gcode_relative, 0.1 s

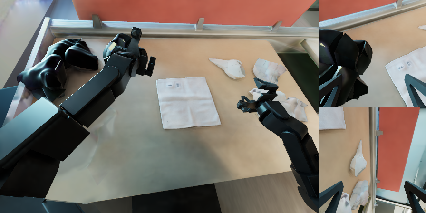R 476 -264 181, 97 -1 -26, 26 0 97, 100. L 603 209 235, 76 -32 -57, -40 -92 -2, 99. Camera 181 219 648, 44 -14 -88, -11 -99 10

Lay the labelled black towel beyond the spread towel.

T1 G91 G1 X0.0 Y0.0 Z0.0 A0.0 B0.0 C0.0 S99.9
T2 G91 G1 X-1.4 Y2.4 Z0.1 A-0.2 B0.1 C0.1 S100.0
